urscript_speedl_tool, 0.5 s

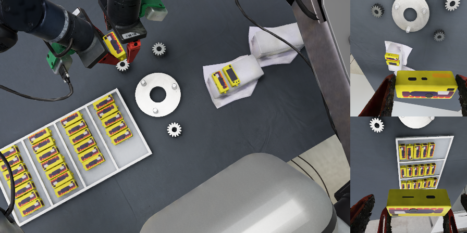R -119 602 263, -22 94 -28, 49 -14 -86, 85. L -136 606 253, 39 92 10, -51 13 85, 60. Camera 919, 0 98 18, 100 0 0

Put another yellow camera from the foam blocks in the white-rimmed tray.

speedl(in_tool([0.000, 0.002, -0.048, 0.00, 0.00, 0.00]), a=5) # right
rq_move(1) # right
speedl(in_tool([0.000, -0.001, -0.043, 0.00, 0.00, 0.00]), a=5) # left
rq_move(117) # left
